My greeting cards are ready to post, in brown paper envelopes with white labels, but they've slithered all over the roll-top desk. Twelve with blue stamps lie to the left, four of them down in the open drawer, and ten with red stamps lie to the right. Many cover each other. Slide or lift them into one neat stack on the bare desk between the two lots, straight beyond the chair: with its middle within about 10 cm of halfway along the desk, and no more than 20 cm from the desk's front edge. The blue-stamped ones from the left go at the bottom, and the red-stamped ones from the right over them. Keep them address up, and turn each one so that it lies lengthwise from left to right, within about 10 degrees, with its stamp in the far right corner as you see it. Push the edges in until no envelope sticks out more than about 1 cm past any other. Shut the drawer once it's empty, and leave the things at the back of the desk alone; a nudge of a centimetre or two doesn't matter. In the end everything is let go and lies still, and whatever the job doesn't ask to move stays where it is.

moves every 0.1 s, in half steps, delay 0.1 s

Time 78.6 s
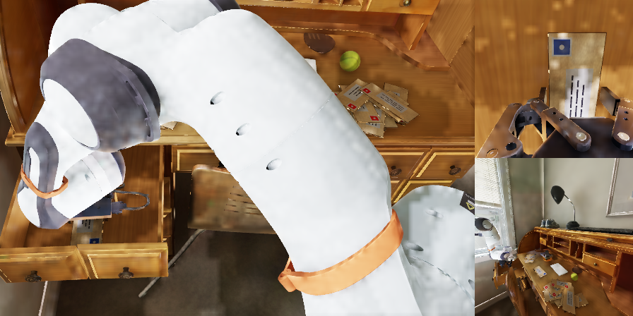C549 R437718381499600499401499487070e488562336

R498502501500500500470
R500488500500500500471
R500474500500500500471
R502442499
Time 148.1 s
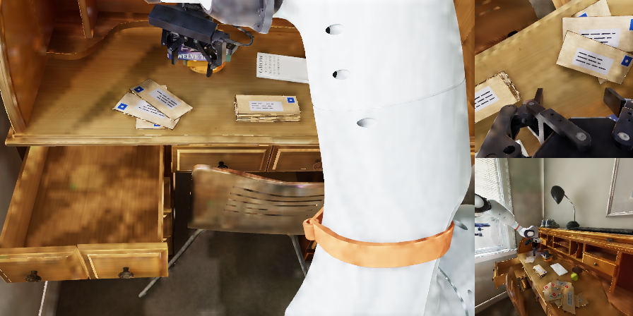C549 R490653447497600497406499534087e521534346

R466496504500478500500
R472496502500482500500
R473496503500478500500
R461496502500478500500
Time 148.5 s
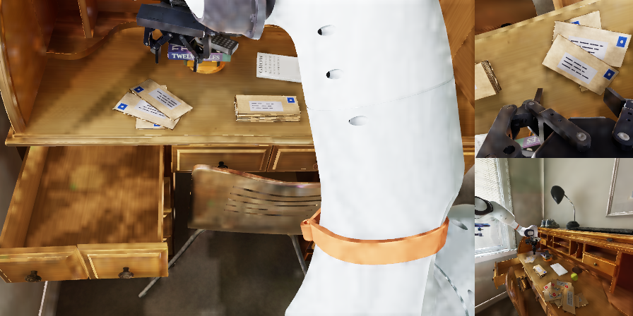C549 R481652448497600496401498514087e519537347

R477498501499486498500
R488498503499488498500
R485496503500488500500
R481498501500490500500
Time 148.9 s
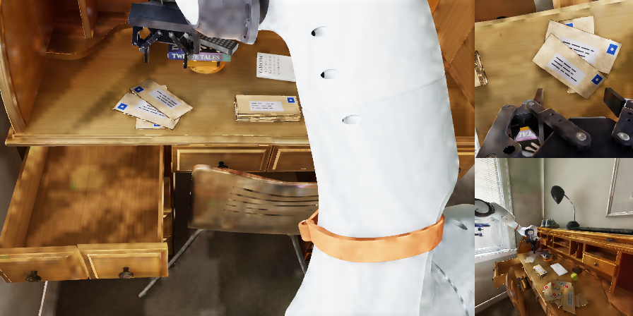C549 R476652449498600496400498505087e518539348

R487500499499490498500
R489498502499490498500
R488498503500492500500
R488498501500492500500
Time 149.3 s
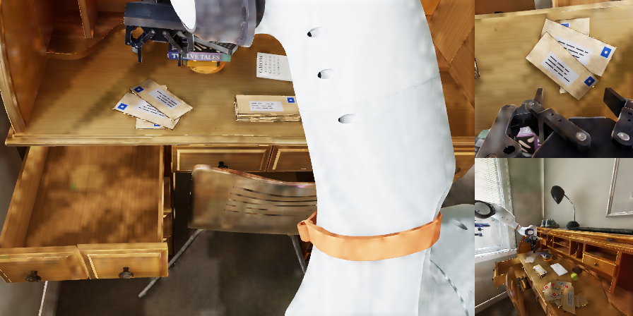C549 R473652449498600495400498498087e517541349

R493500500500494500500
R498498501501450502500
R503498501501406502500
R504498499502394503500
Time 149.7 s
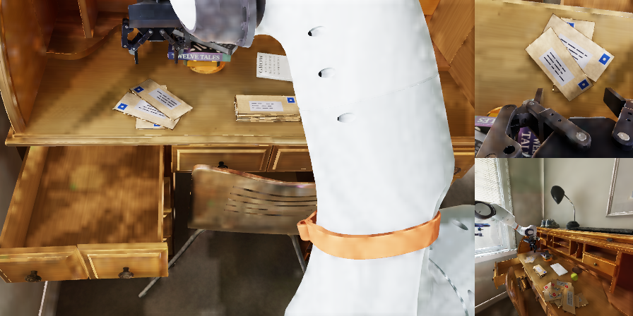C549 R471652449498600495405497470087e517541349

R503498501502392503500
R499500498501440502500
R502500499500488500500
hold
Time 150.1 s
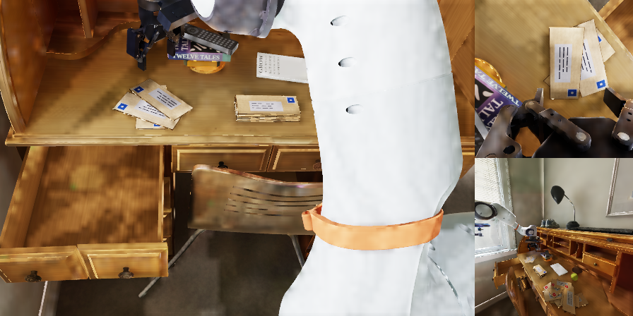C549 R471651449498600495435495424087e521541351

hold
hold
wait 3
R504520495
R508542490
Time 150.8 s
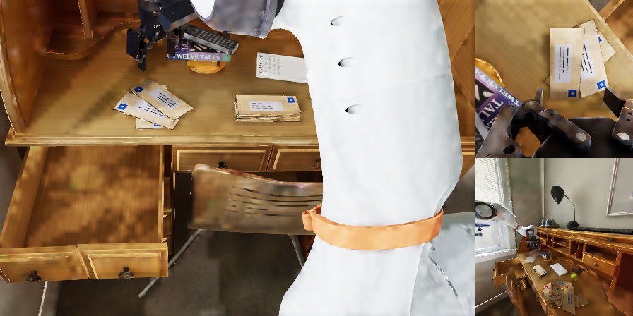C549 R471652449499600495436496424087e521542351

R509562492
R507564493
R504556495
R502552496
